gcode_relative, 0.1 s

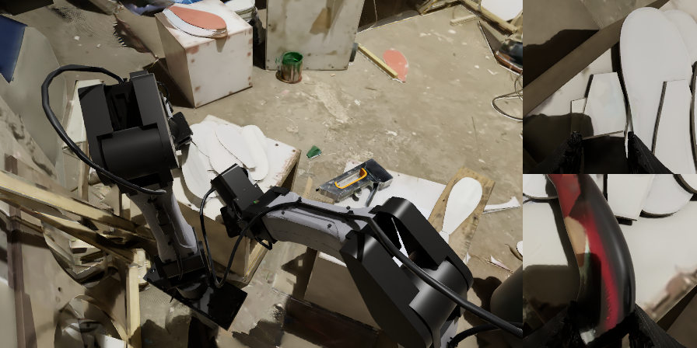R 185 221 21, 35 39 -85, 76 -65 2, 32. L 282 463 40, 44 6 -90, 75 -57 33, 30. Camera -124 4 704, 51 28 -81, 48 -87 0

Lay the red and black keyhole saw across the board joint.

T1 G91 G1 X-1.0 Y-9.7 Z0.9 A0.2 B0.7 C0.1 S0.0
T2 G91 G1 X-0.1 Y0.2 Z0.7 A0.0 B0.0 C0.0 S17.5
